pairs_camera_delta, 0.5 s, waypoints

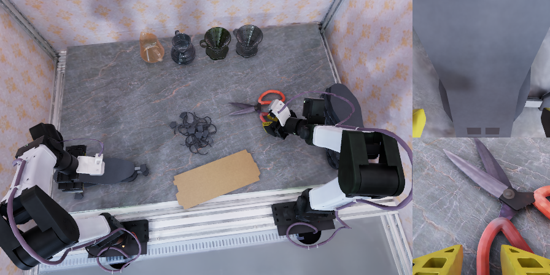R 227 -61 916, -61 -21 76, 58 -77 26, 28. L -423 114 841, -6 34 94, 8 94 -34, 92. Camera 878, -2 -33 -94

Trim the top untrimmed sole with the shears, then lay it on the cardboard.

R: position x=+2 y=+8 z=+18 rotation rx=-1.4 ry=+0.9 rz=+1.3 grip=-1 | L: position x=-1 y=+8 z=+25 rotation rx=+0.3 ry=-0.4 rz=+0.1 grip=+1
